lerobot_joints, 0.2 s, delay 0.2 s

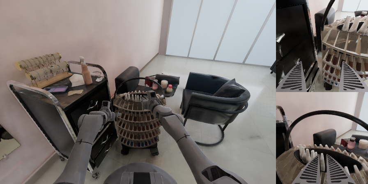R joints -58 -1 -19 -85 5 -24 1, 601 -8 792, 90 32 -30, 33 -94 0, 18. L joints 67 0 0 -103 1 55 1, 516 231 690, 77 2 -64, 1 -100 -1, 119. Base. Camera -115 23 1314, 83 1 -55, 1 -100 1
{"right_j1.pos": -58.1, "right_j2.pos": -1.4, "right_j3.pos": -18.6, "right_j4.pos": -85.4, "right_j5.pos": 5.1, "right_j6.pos": -23.9, "right_j7.pos": 0.9, "right_grip.pos": 15, "left_j1.pos": 67.0, "left_j2.pos": -0.5, "left_j3.pos": 0.3, "left_j4.pos": -103.0, "left_j5.pos": 0.7, "left_j6.pos": 55.5, "left_j7.pos": 0.9, "left_grip.pos": 99, "forward.pos": 0.0, "left.pos": 0.0, "turn_left.pos": 0.0}

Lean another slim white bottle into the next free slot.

{"right_j1.pos": -54.8, "right_j2.pos": 0.2, "right_j3.pos": -19.1, "right_j4.pos": -77.6, "right_j5.pos": 4.8, "right_j6.pos": -20.3, "right_j7.pos": 0.8, "right_grip.pos": 16, "left_j1.pos": 67.0, "left_j2.pos": -0.5, "left_j3.pos": 0.3, "left_j4.pos": -103.0, "left_j5.pos": 0.7, "left_j6.pos": 55.5, "left_j7.pos": 0.9, "left_grip.pos": 99, "forward.pos": -0.1, "left.pos": 0.0, "turn_left.pos": 0.0}
